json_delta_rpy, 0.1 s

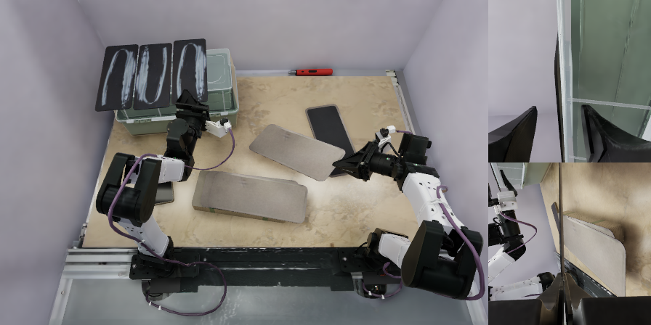R 241 -208 173, 54 76 -37, -21 -31 -93, 2. L 465 227 213, 98 -21 -1, -1 1 -100, 47. Camera -177 51 966, 48 1 -88, -3 -100 -3

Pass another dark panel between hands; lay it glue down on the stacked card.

{"right": {"position": {"x": 8.4, "y": -13.4, "z": -1.6}, "rotation": {"roll": 0.3, "pitch": 0.3, "yaw": -5.9}, "grip": 0.00}}
